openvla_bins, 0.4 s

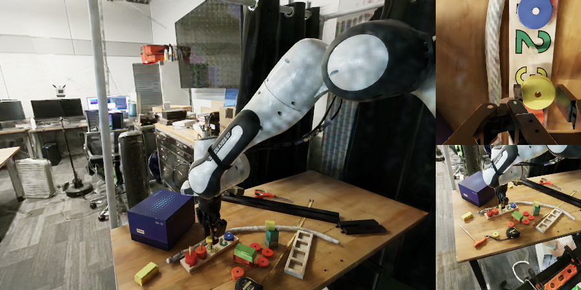R -22 310 751, 4 96 26, 64 18 -75, 35. Camera 551, -3 -97 -26

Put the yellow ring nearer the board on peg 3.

127 131 129 127 128 127 65
